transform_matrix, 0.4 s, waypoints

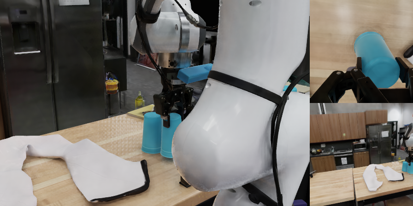R 281 415 118, -1 -1 -100, -100 0 1, 55. Camera -419 -231 488, 66 68 -31, 72 -69 0
matrix: -0.002 -1.000 -0.005 0.281 -1.000 0.002 -0.012 0.415 0.012 0.005 -1.000 0.118; gripper: 0.055

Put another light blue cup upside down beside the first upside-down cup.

matrix: 0.002 -1.000 0.005 0.284 -1.000 -0.002 -0.001 0.419 0.001 -0.005 -1.000 0.100; gripper: 0.015
